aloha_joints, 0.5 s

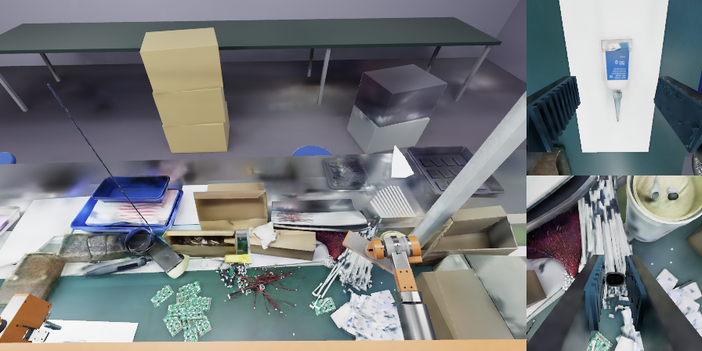R joints 104 -91 -91 -92 -19 83 37, 447 -351 162, 39 -29 -87, -60 -80 0, 16. L joints -60 -47 85 -104 -48 73 89, 215 625 100, 0 -12 -99, -100 5 0, 61. Torso joints 359. Base. Camera 60 -1 954, 69 0 -73, -1 -100 0
[-1.041, -0.828, 1.485, -1.815, -0.835, 1.272, 1.549, 0.69, 1.819, -1.590, -1.593, -1.599, -0.324, 1.442, 0.638, 0.18, 0.359, 0.000, 0.000, 0.000]

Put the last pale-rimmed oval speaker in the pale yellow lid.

[-1.041, -0.828, 1.485, -1.815, -0.835, 1.272, 1.549, 0.70, 1.858, -1.479, -1.414, -1.507, -0.257, 1.378, 0.630, 0.00, 0.359, 0.000, 0.000, 0.000]
